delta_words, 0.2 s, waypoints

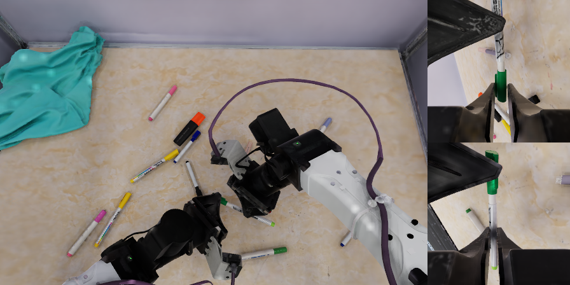R 68 663 100, -52 83 -19, 41 43 80, 9. L 3 670 117, 73 52 44, -25 80 -54, 13. Camera 747, 0 93 36, 100 1 0

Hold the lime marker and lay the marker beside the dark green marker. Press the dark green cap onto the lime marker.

R left 4 up 3 away 2 tipaway 1 cw 1 tipleft 2 close 9 L right 14 up 4 near 4 tipnear 1 cw 2 tipright 1 close 13
